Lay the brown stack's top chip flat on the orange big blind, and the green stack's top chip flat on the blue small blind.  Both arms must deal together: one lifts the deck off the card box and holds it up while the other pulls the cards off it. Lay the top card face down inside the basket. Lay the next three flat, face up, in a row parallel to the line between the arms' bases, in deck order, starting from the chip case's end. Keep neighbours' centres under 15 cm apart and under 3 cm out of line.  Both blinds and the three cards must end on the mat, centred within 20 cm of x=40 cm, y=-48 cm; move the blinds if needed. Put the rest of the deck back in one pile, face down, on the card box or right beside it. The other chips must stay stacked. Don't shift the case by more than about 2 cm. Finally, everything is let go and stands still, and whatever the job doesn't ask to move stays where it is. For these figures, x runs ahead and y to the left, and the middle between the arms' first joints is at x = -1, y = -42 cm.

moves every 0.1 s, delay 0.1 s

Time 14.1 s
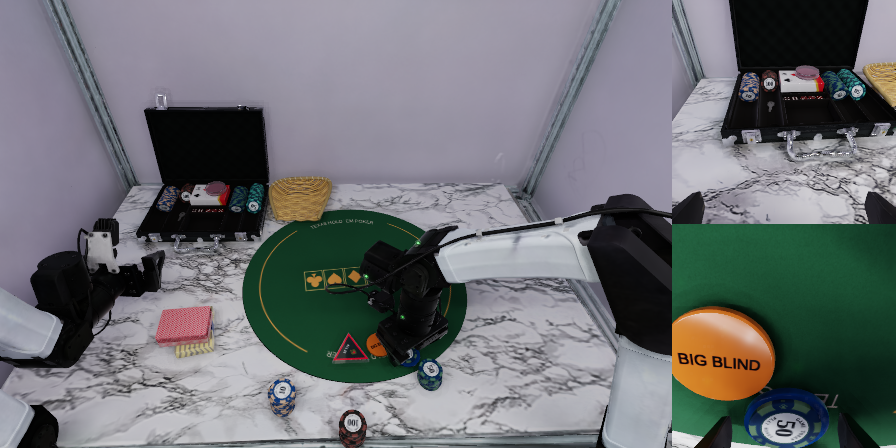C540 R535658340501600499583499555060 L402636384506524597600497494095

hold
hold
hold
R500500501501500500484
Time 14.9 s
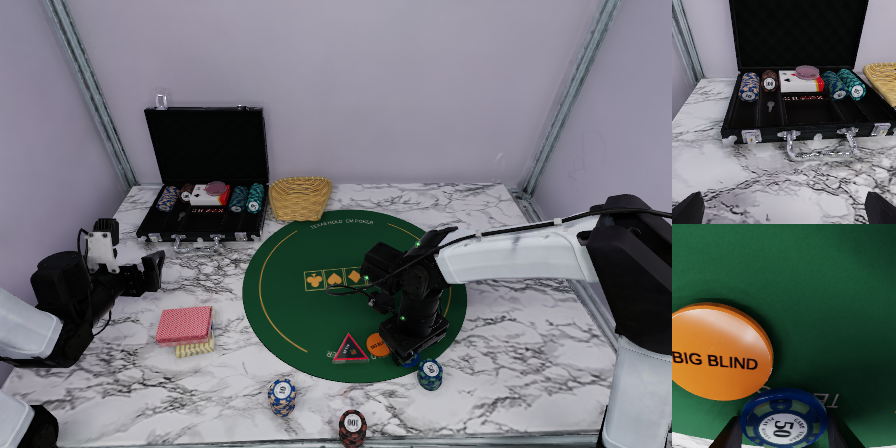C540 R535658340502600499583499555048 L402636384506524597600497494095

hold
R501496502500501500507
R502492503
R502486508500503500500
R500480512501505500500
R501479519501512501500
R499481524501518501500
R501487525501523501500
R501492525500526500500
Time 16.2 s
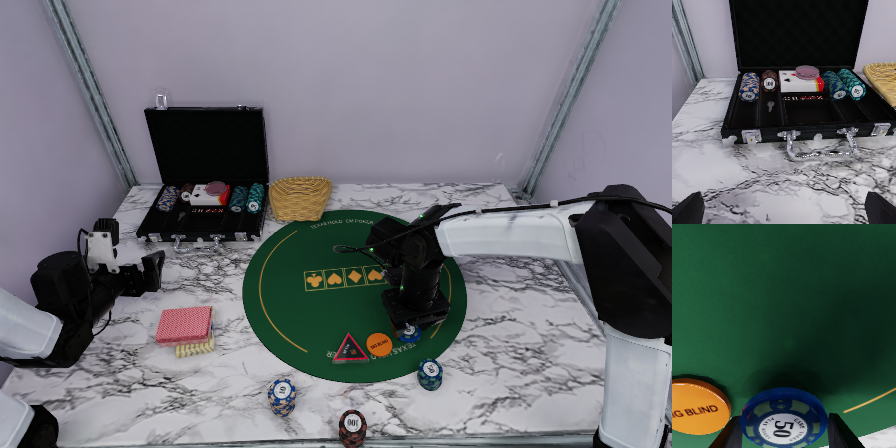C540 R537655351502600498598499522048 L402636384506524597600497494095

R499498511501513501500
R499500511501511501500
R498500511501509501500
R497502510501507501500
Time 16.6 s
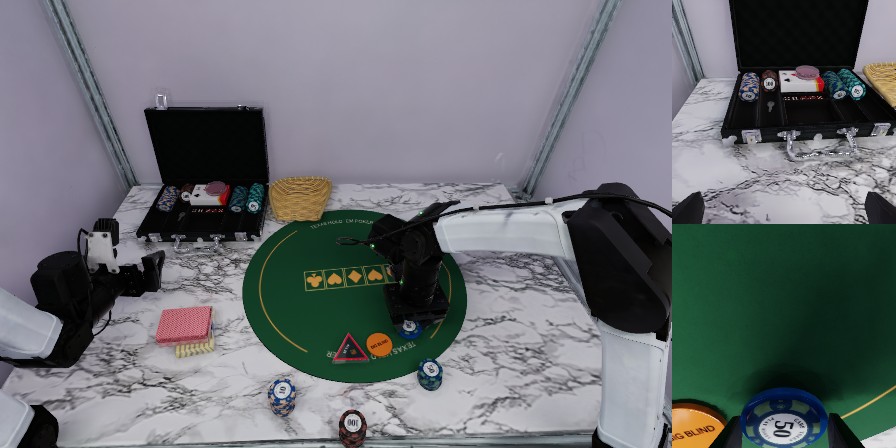C540 R538656353502600497599498511048 L402636384506524597600497494095

R495503509502505501500
R494501509502503502500
R494499509502502502500
R495498508502502502500
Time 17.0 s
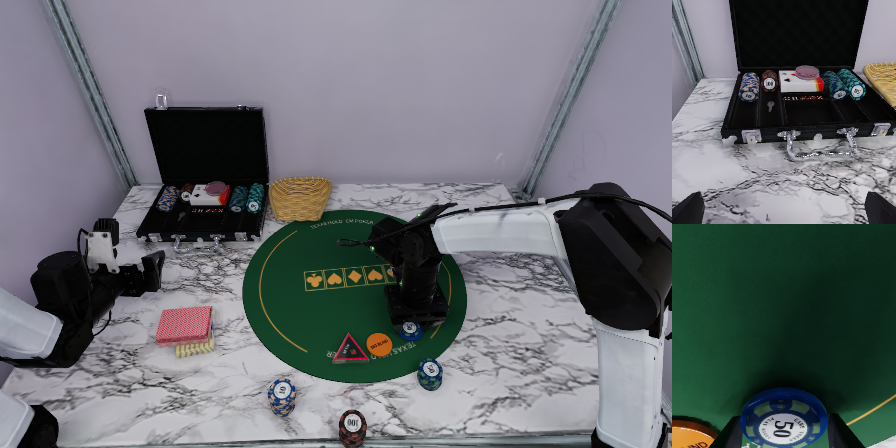C540 R538658353503600497600497509048 L402636384506524597600497494095

R496497507502501502500
R496496507502501502500
R496496507
R497496506
R496496505
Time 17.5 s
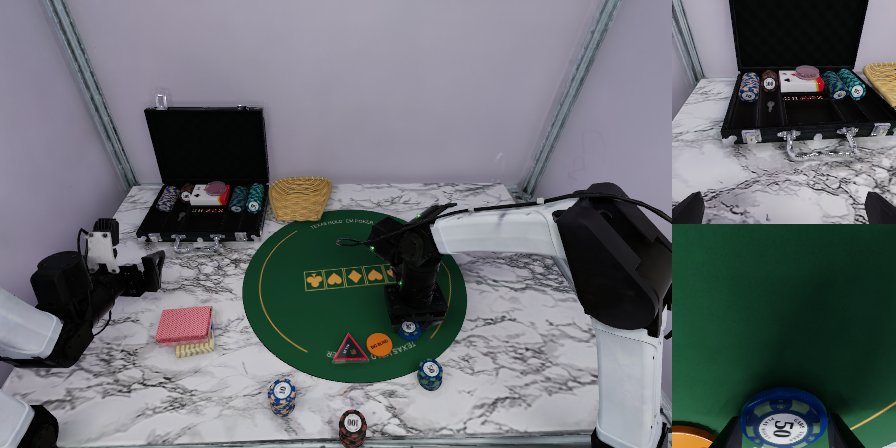C540 R538658354503600497600498508048 L402636384506524597600497494095

R496497504
R497498502
hold
hold
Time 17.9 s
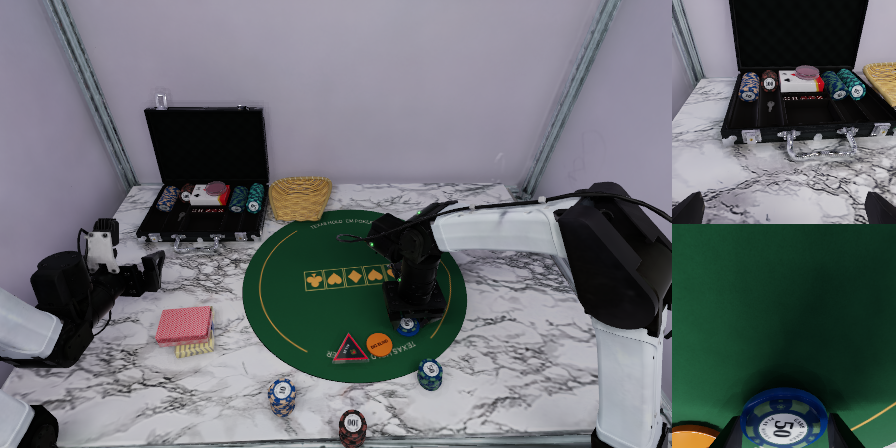C540 R537657355501600498600499508048 L402636384506524597600497494095

hold
R500502500 L501500498499502501482
R500503499 L503500497497504503482
R500503500500500500514 L507501492494509506488
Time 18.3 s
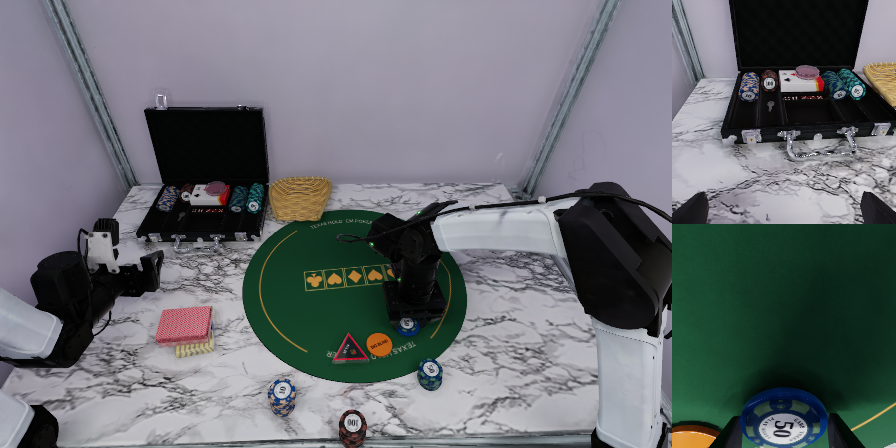C540 R537657355501600499600499508048 L402636383507525597600498493078

R500503499500500500510 L510499488491514510500
R500500497500500500507 L512500486488517512500
R500496496 L514503485485520514500
R495490486 L517507485483521515500
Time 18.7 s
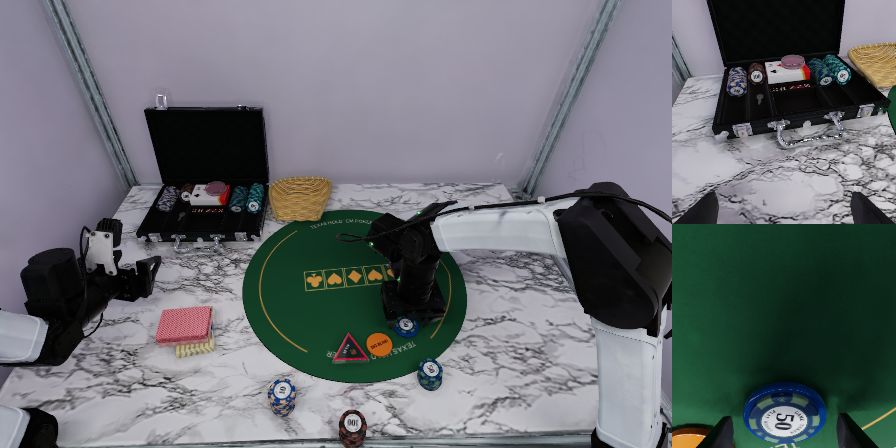C540 R537657355501600499600499507058 L404634380516532593598506481078

R489484477 L517509484482522515500
R482480467 L516511482482521514500
R478477458 L514510482483520513500
R480475460 L512508483486517511500
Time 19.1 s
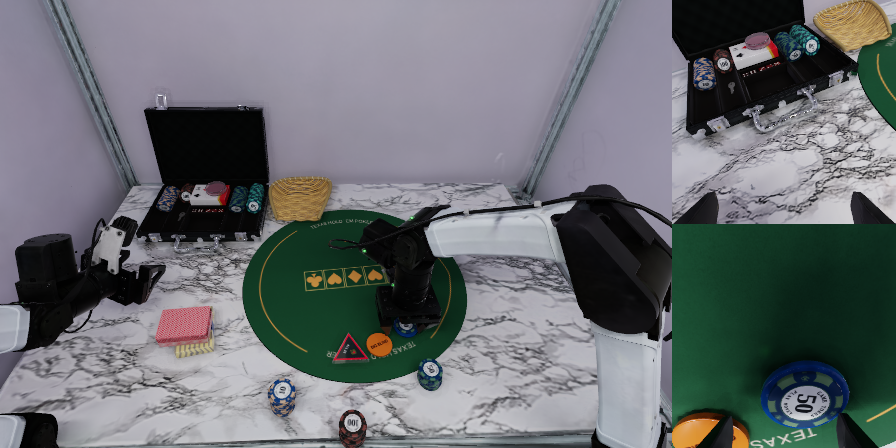C540 R532656348502600498600498508058 L409636376526548584591515462078

R483475461 L511505484487517510500
R485477460 L511503484488516510500
R486480462 L511499486489516509500
R484479460 L511497486489516509500
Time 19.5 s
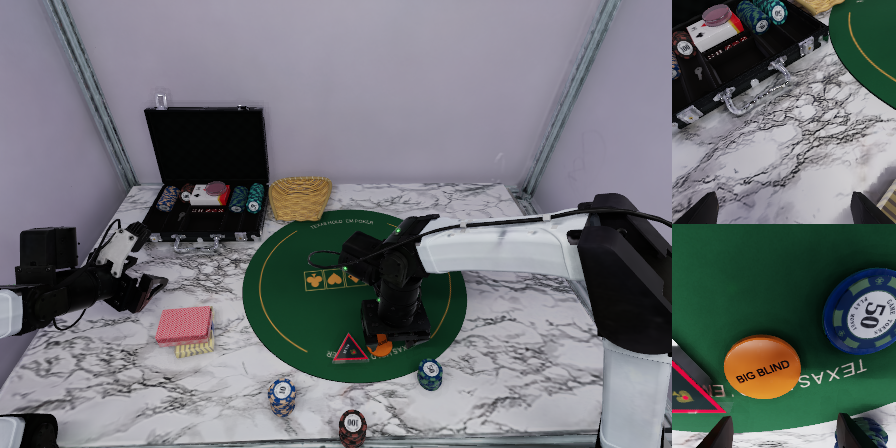C540 R525652337501600499600499509058 L411638372531561573584519449078

R483478459 L513498484489517509500
R484477463 L513498485490516509500
R484477461500502501492 L514500484489517509500
R484478460500502500492 L515501483488517509500
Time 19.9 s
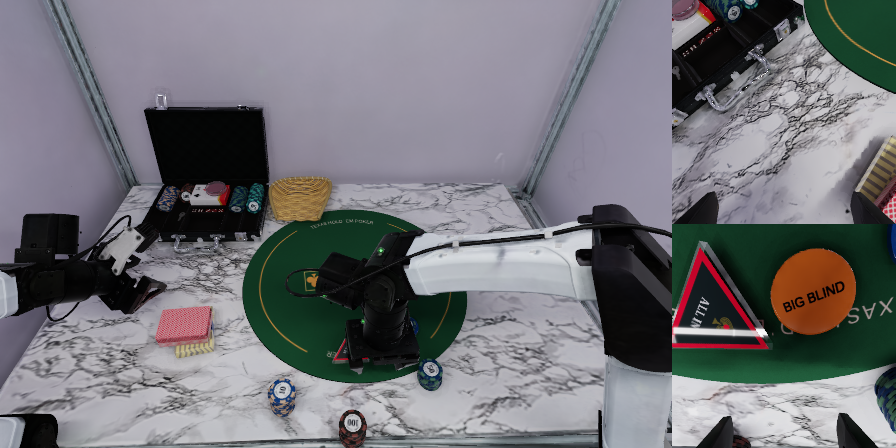C540 R518649326502600499600498509056 L413637369534569564575522437078

R485480461500502500495 L513501484488516508500
R484482459 L513501483487516509500
R485486458499501499500 L512502481487516510500
R489490464 L510501483488515509500
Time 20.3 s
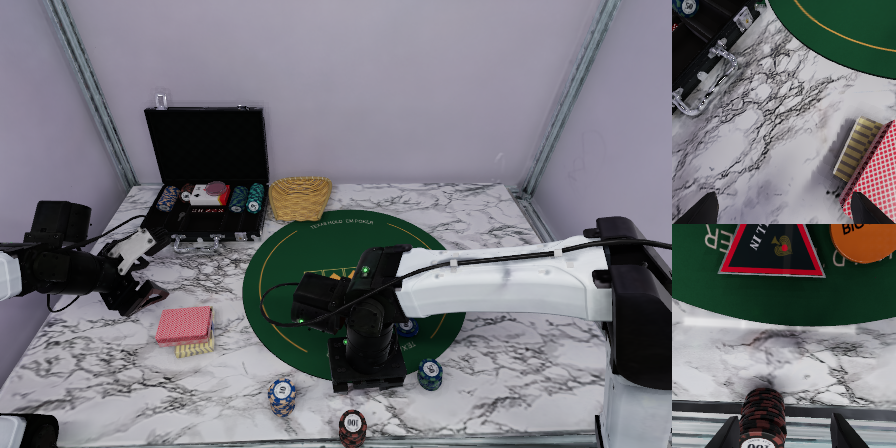C540 R510644315499600500600501509051 L417638366536578551563520425078

R492494469 L509502481487516511500
R496499475499501496500 L509502479485517513500
R501501483499501496500 L511501477484519514500
R504501489499501496500 L511501475483520515500
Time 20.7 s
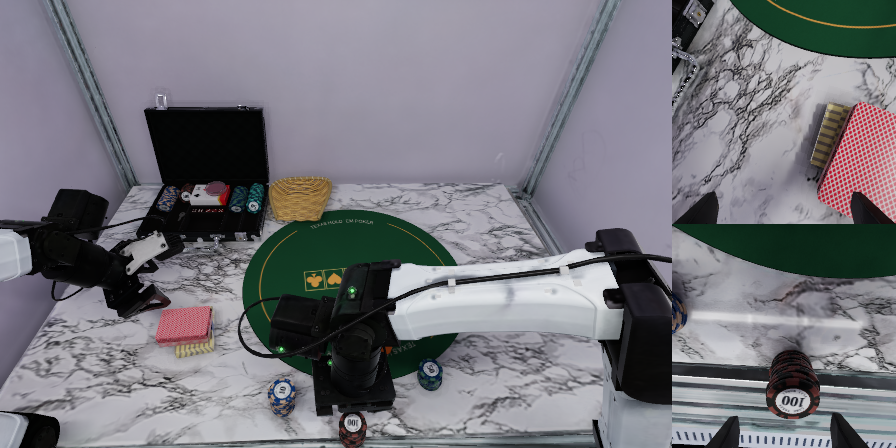C540 R506642307499600500600501509051 L421638363534586537548517414078

R506501494499501497500 L509502474483519515500
R506500496499500497500 L507502474483518514500
R506501496 L504502477486515512500
R506501496 L501501479487512511500
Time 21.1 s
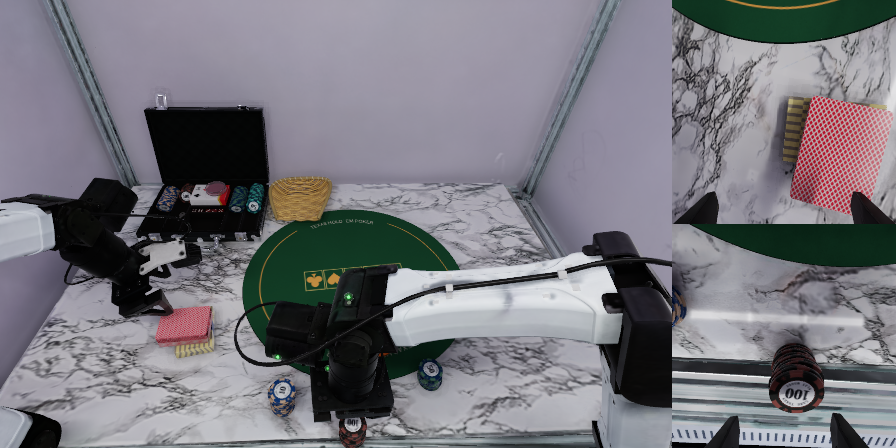C540 R506642307499600500600501508051 L425639358528594520530511405078

R505500496 L501500481489511510500
R504501497 L502498483489511509500
R503501497 L502498484490510508500
R501500498 L501497485491509507500
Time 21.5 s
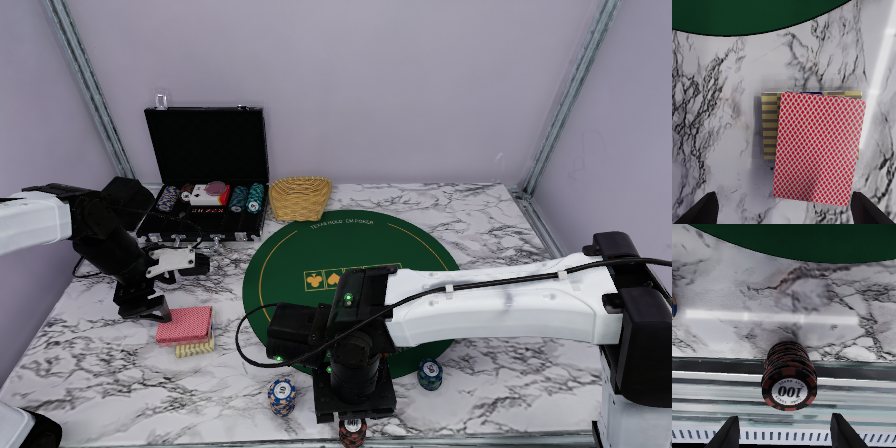C540 R507642306501600500600499509051 L426639356523597512521507402078

L501498485491508507500
L500497487493506505500
L499497490494504504500
L498496491495502503500
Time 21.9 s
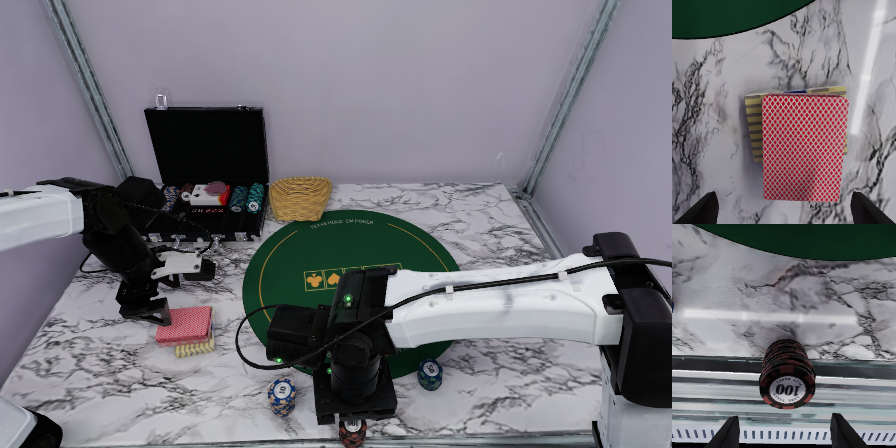C540 R508642306502600500600498509051 L427640354519598506514503401078

L498496492496501502500
L499496493496501502500
L499496494496501501500
L499497494497501501500
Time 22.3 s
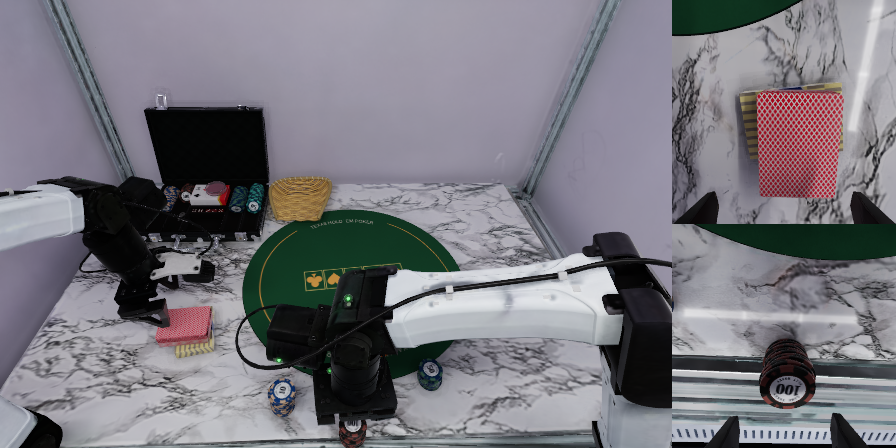C540 R507642306502600499600498509051 L427639353518598505514502401078

L499498496
L499500496
L500500498
hold
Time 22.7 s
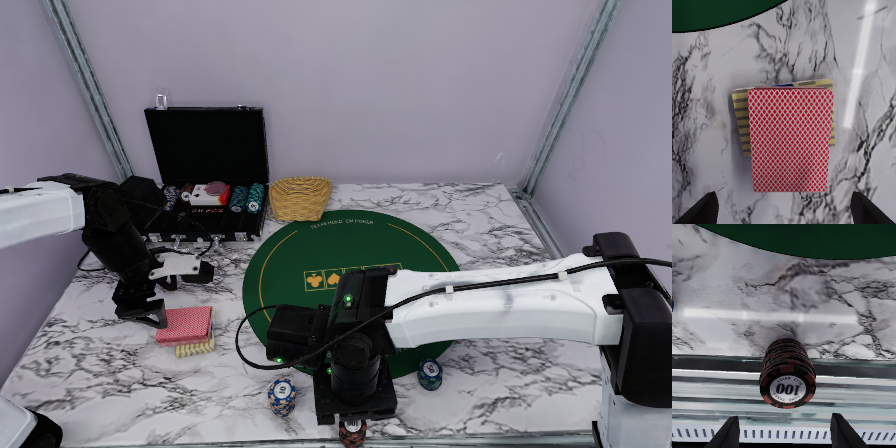C540 R507642306502600499600499509051 L426639352517599502513499401078

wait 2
R500502500 L505504501
R501504500 L509509501
R501508500 L515518500
R502511500 L517525500
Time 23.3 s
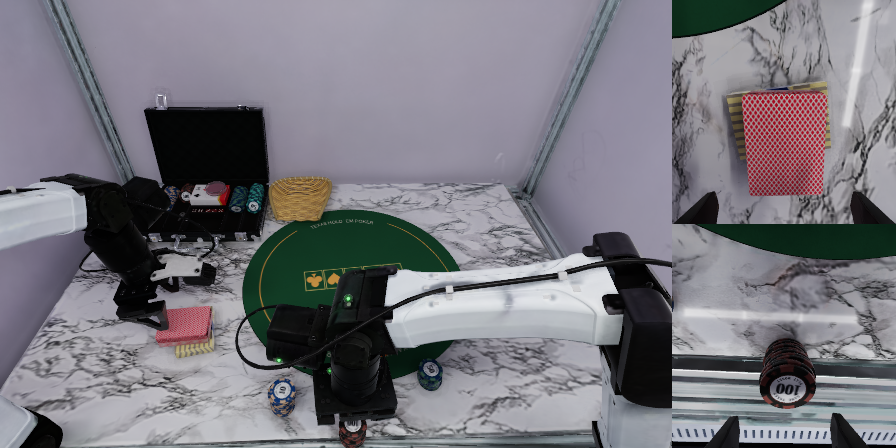C540 R507642306501600499600499509051 L429639351517599501510499400078

R502513500 L514527500
R503514499 L509527501500496500500
R502513500 L505524503501496500500
R502513500 L502523503501496500500
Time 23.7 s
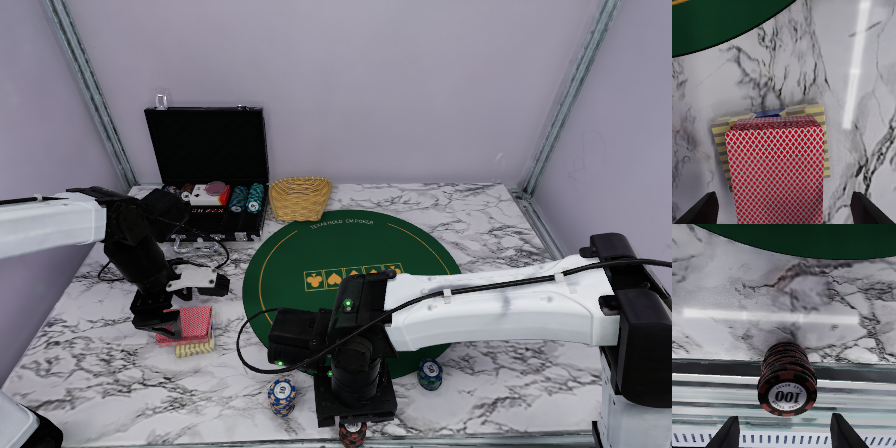C540 R508644306501600499600499509051 L433645351517599500509499400078

R502512500 L501521502500496500500
R502512499 L501519501500496500500
R502511499 L501517501500496500500
R503511499 L500517499500497500500
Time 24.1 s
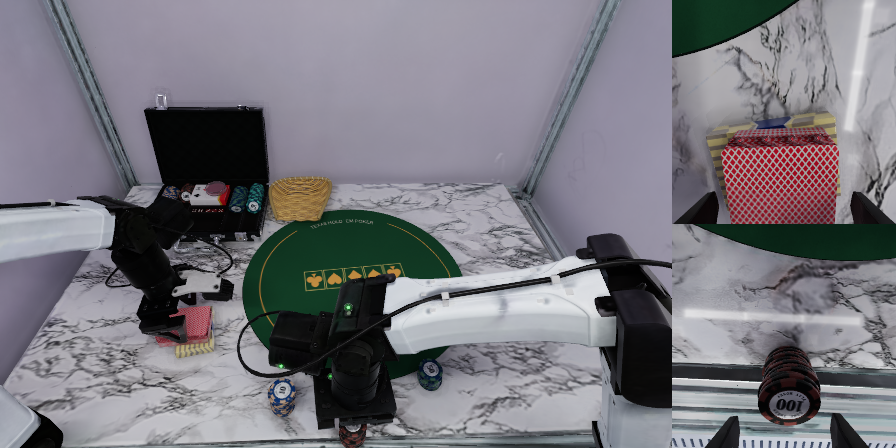C540 R507646306501600500600499509051 L433649351517599501510499400078

R503511499 L500518499
R503510500 L499516499
R503509500 L499513499
R503508499 L499510499500497500500
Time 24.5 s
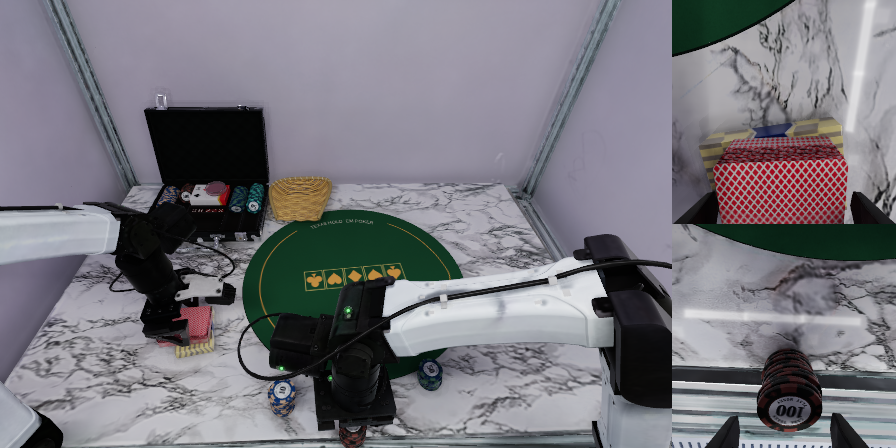C540 R507647306501600500600500509051 L434652352517599501510499400078

R503508499 L499509498500497500500
R504507499 L499509497500497500500
R503506500 L498507497
R501503500 L499503500
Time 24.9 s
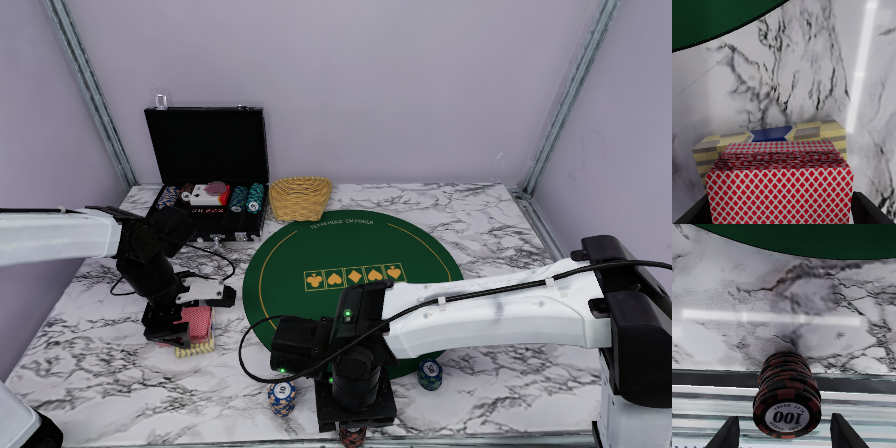C540 R508648306502600499600499509051 L433654351516599500511499401078

L500500501
hold
hold
hold
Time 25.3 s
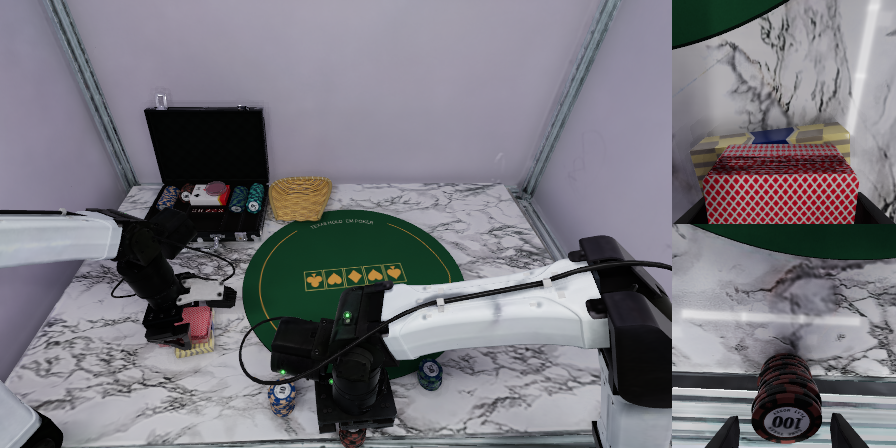C540 R508648306501600499600499509051 L433654351517599501513499401078

hold
R501500500500500500485 L500499500500500500479
R501500500500500500485 L500499500500500500479
R501500500500500500489 L500499500500500500485
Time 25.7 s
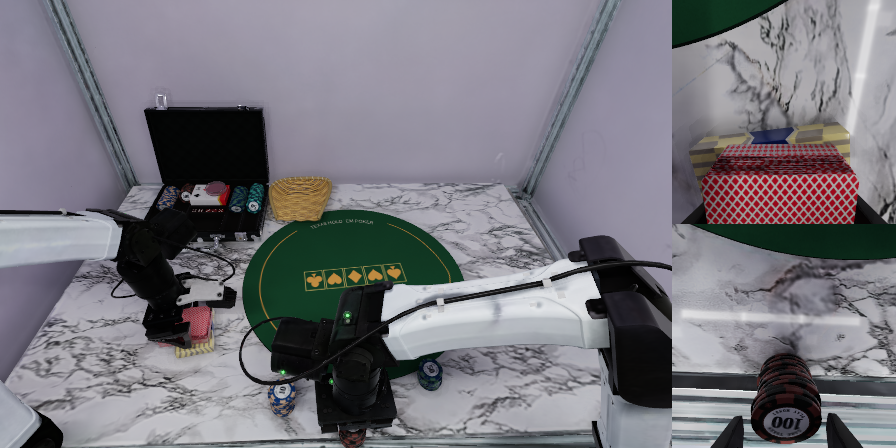C540 R508649306501600499600499509042 L433654351517599501513499401067

L500500499500500500495
L500499499500500500495
L500500499500500500495
R500497500500500500507 L500496499500500500505
R500495501 L500493499
R504491510 L502487504500498500500
R506488519 L506480510500495500500
R511488532500501500500 L512476520501489500500
R515488543 L518474530501485499500
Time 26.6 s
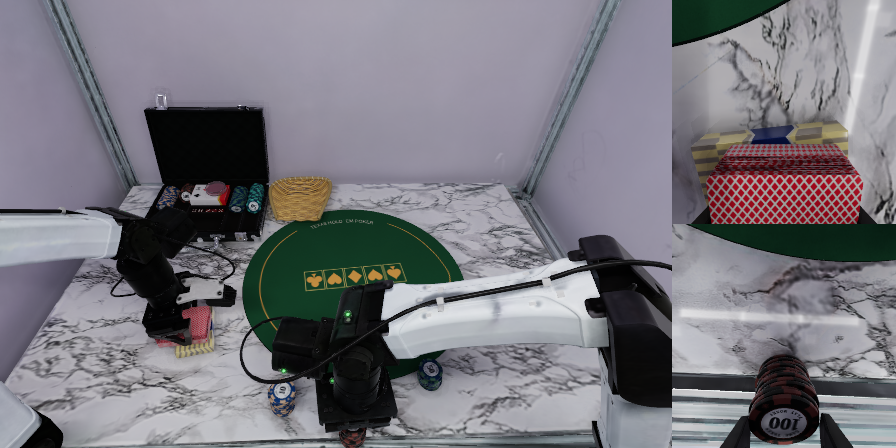C540 R509649308502600499600498509038 L434651353516599502516499401062

R513488539 L517482528500485500500
R512490537501504501500 L517487529498481500500
R511492534501508501500 L519488531498478501500
R508492525501507501500 L516488527499482500500
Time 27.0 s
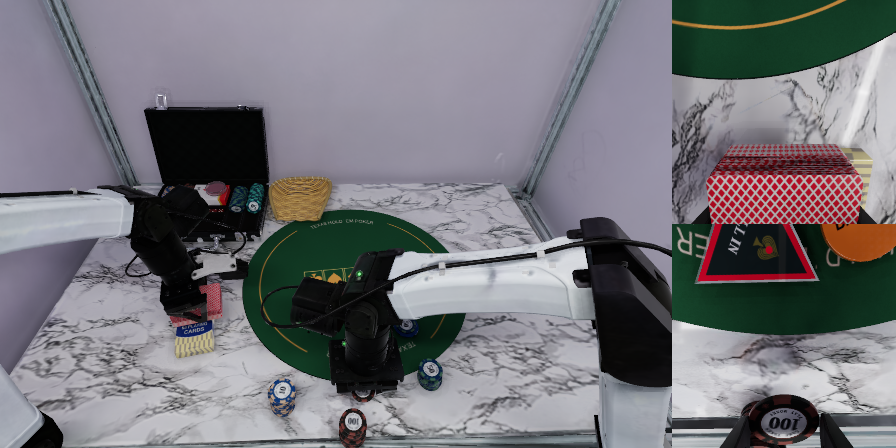C540 R513649320503600498600497503038 L439647361516599505531499405062

R509494526501512501500 L518486532500480500500
R509496528501517501500 L518485533500478500500
R506496523501515501500 L516487529500482500500
R507499526501518501500 L519487532501480500500
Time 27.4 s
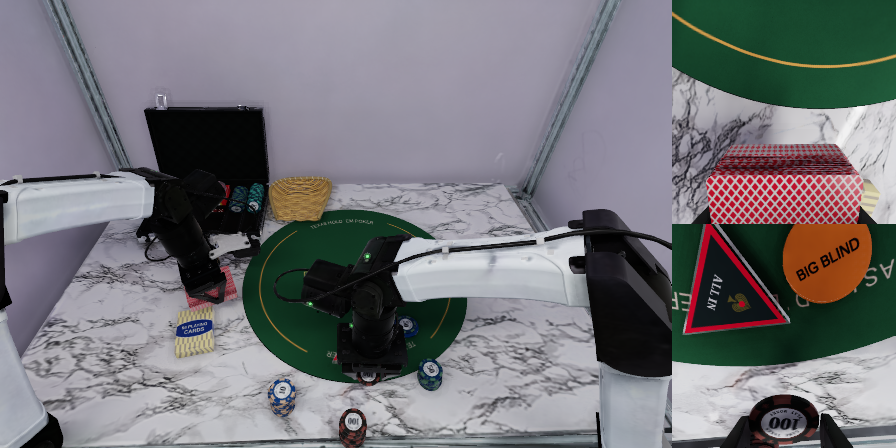C540 R516648327502600498600497491038 L445644370515599508548500412062

R507501527501520501500 L519486532500478500500
R504501523501517501500 L516488529500482500500
R505503526501520501500 L518487532501481500500
R505503526501521501500 L515488528500481501500
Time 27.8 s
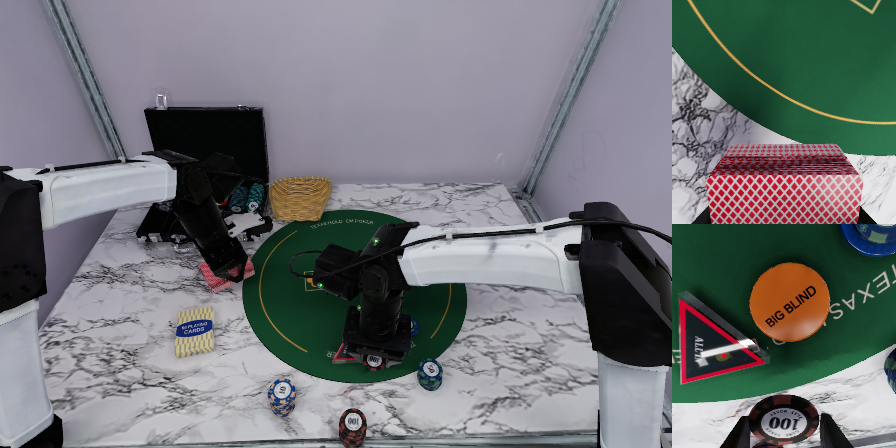C540 R519649333502600498597497476038 L450641378513599510562500421062

R503502524502518501500 L513488525500483501500
R504502526502519501500 L511490520500486500500
R503502525502518501500 L506493512499489500500
R502502525502517502500 L504494510499492501500
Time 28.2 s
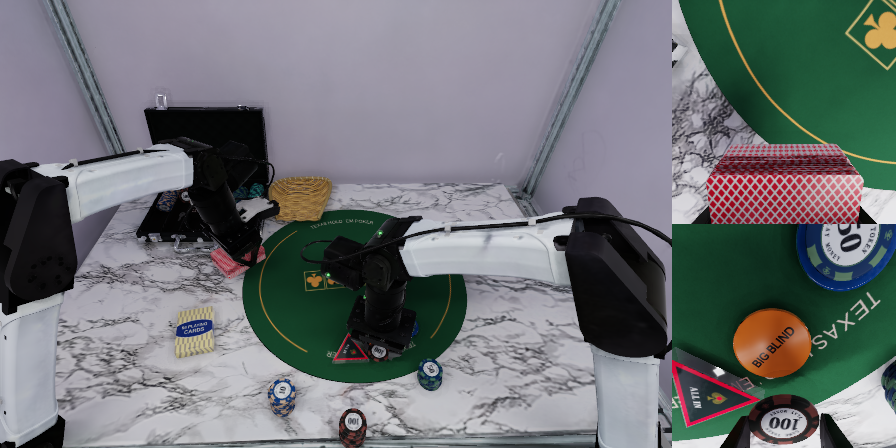C540 R521652338503600497592496460038 L453639384511599511572499431062

R500499521502513502500 L504495509500495501500
R498500517502510502500 L503496508501497500500
R496501514502508502500 L502496505
R496503514502508502500 L502495505
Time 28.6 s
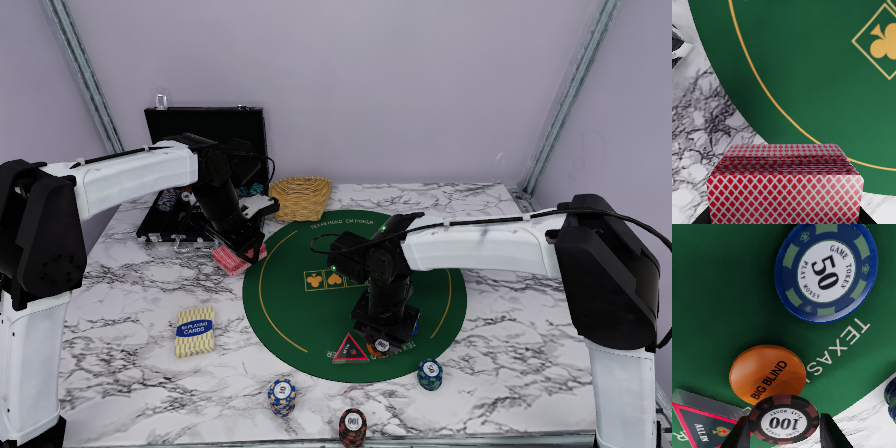C540 R522653341503600497587496452038 L454639385510599510575499434062

R497504515502508502500 L502496505
R498502514502507502500 L502496505
R498503511502505501500 L502496505
R498505508502504501500 L502497504
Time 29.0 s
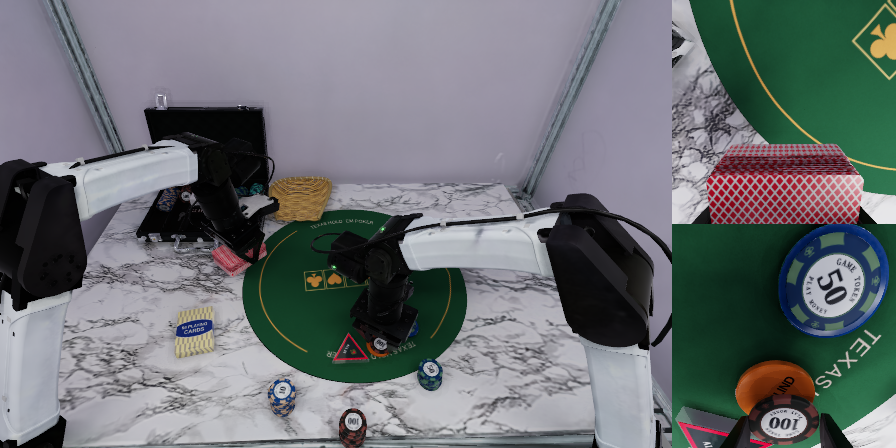C540 R522655344501600497585497448038 L454638385511599511575499434062

R498505507501503501500 L501499503
R499504506
R501502505
R501501505
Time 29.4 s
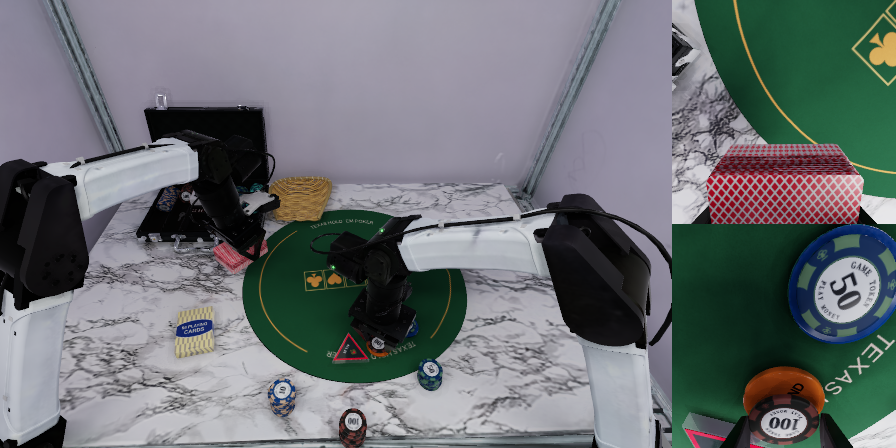C540 R521656344501600498585499447038 L454638386511599511575499434062

R502501504
R502500504
R501500503
hold
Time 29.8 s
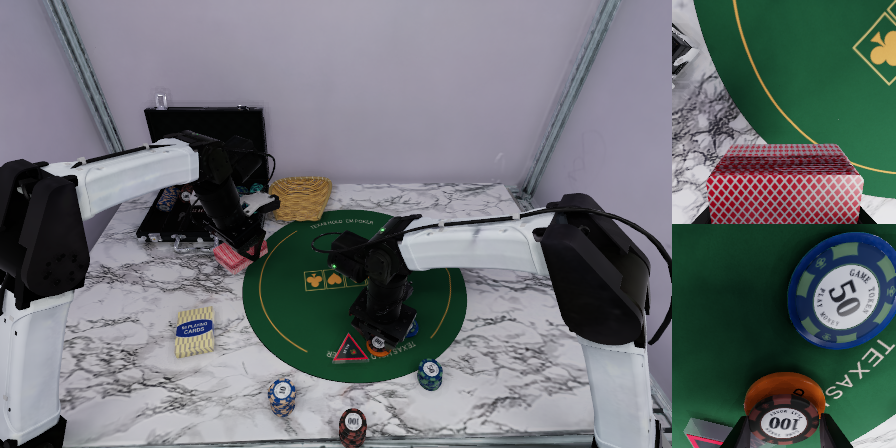C540 R522656345501600498584498446038 L454638386511599511575499434062

hold
hold
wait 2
R499500501 L500499499498486500500
R499502501 L500499499495473499500
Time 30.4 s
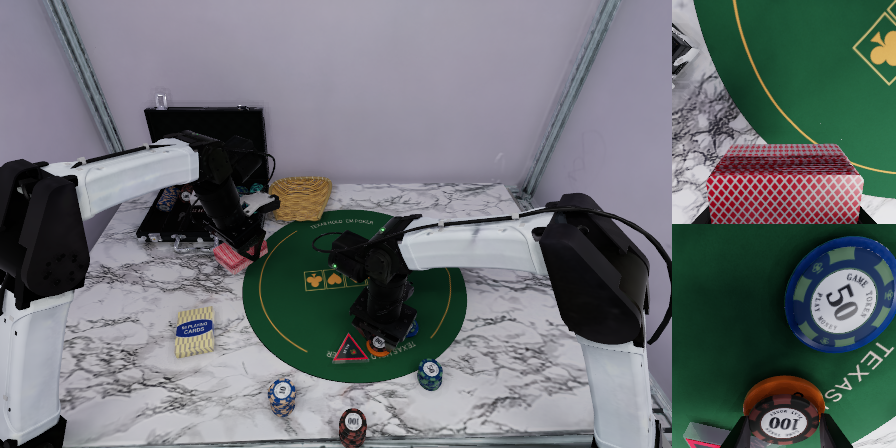C540 R522656345501600498584498445038 L454638386511599511576499436062

R499502501501500500514 L500499500493455499500
R499502501501500500511 L500502499491442499500
R499497501501500500508 L498504497490434499500
R498493501501500501500 L496505495489429500500
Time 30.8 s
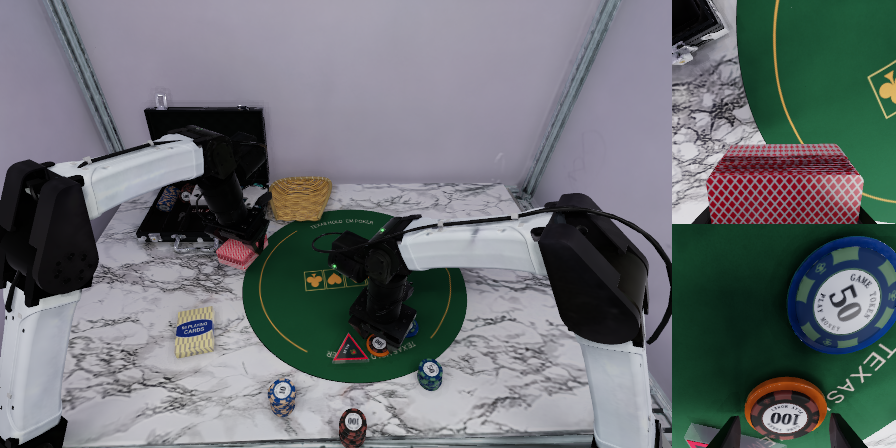C540 R522657345501600498584499445050 L455637387508599510597495475062

R491488505504499505534 L495504495490427501500
R483483509507499510534 L495503495491425502500
R472480515511499516522 L495503494493424503500
R463477520515499522500 L494503493493424504500
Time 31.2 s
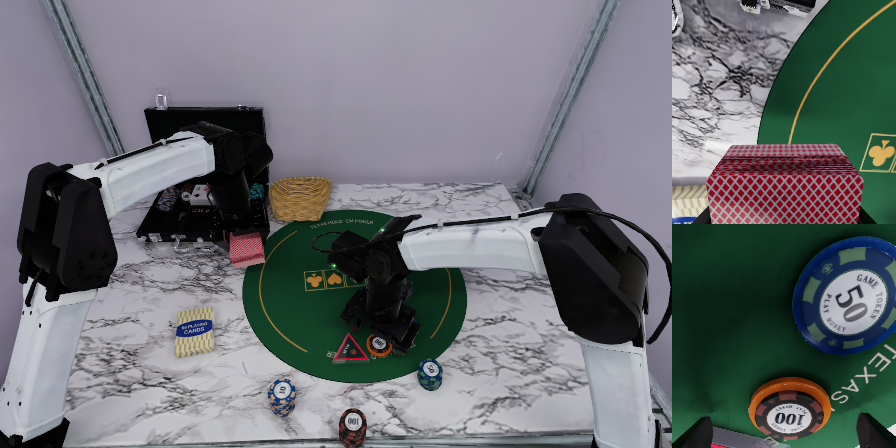C540 R520657346498600500584502445083 L455637387503600506591495541062

R458474523517499526500 L494503493494430504500
R456473524518499529500 L493503493495436505500
R452473524519499530500 L492504493496455505500
R450473525519499531500 L492503492497472505500
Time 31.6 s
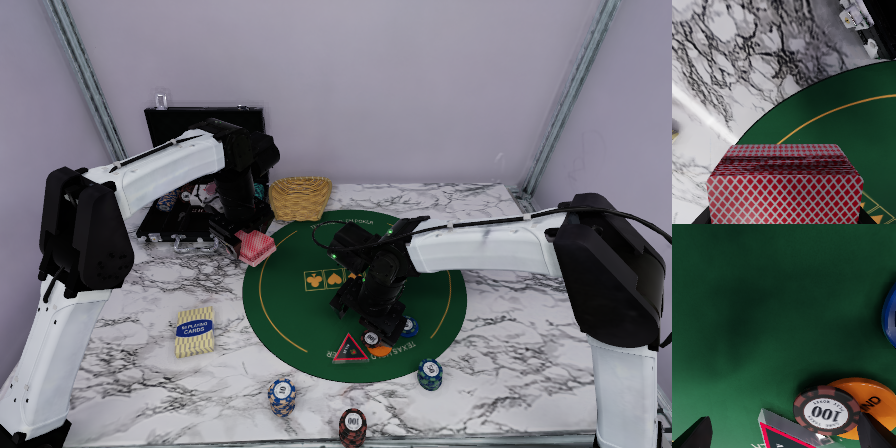C540 R511654353478597514581526447083 L456637387499600503552498585062

R447472525520499531500 L493503493497485504500
R446472525520498532500 L494502494498492504500
R445469524520498532500 L494502495498496503500
R445467524520498533500 L494502495498498503500
